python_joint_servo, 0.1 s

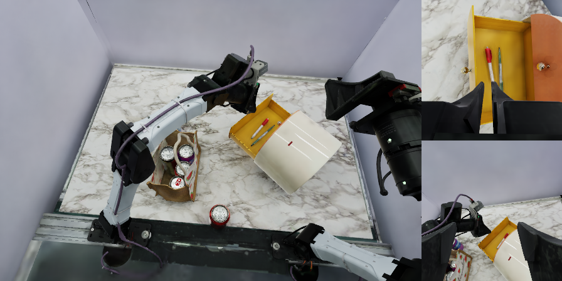R joints 45 56 105 -47 39 14, 218 -235 542, 99 10 2, 10 -96 -28, 90. L joints -41 123 121 -36 15 -12, 404 -109 224, 41 -69 -59, -68 -67 31, 12. Camera -83 5 855, 48 2 -88, 8 -100 2
right.servo_j([0.792, 0.971, 1.839, -0.821, 0.687, 0.253])
right.gripper.move(0.090)
left.servo_j([-0.709, 2.144, 2.112, -0.624, 0.254, -0.206])
left.gripper.move(0.012)

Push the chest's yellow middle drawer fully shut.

left.servo_j([-0.586, 2.066, 2.060, -0.541, 0.515, -0.221])
left.gripper.move(0.002)
